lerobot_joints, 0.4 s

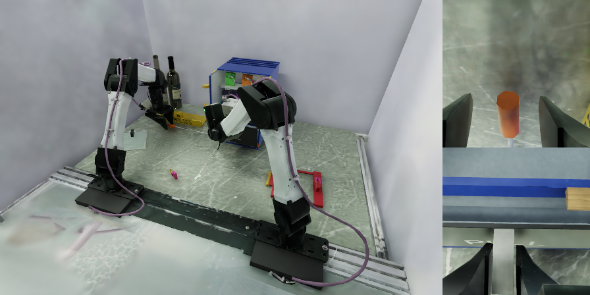R joints 52 116 63 27 51 20, 394 3 96, 96 -3 -28, -3 -100 1, 12. L joints 10 131 105 -61 -1 -77, 441 358 31, 5 1 -100, 100 -4 5, 47. Camera -447 -266 627, 77 29 -58, 35 -94 0
{"right_j1.pos": 52.5, "right_j2.pos": 115.7, "right_j3.pos": 62.7, "right_j4.pos": 26.6, "right_j5.pos": 50.9, "right_j6.pos": 20.2, "right_grip.pos": 14, "left_j1.pos": 9.7, "left_j2.pos": 131.1, "left_j3.pos": 104.7, "left_j4.pos": -61.1, "left_j5.pos": -0.9, "left_j6.pos": -76.8, "left_grip.pos": 54}

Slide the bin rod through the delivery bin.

{"right_j1.pos": 52.5, "right_j2.pos": 115.7, "right_j3.pos": 62.7, "right_j4.pos": 26.6, "right_j5.pos": 50.9, "right_j6.pos": 20.2, "right_grip.pos": 11, "left_j1.pos": 9.9, "left_j2.pos": 130.3, "left_j3.pos": 103.5, "left_j4.pos": -59.3, "left_j5.pos": -0.1, "left_j6.pos": -76.7, "left_grip.pos": 53}
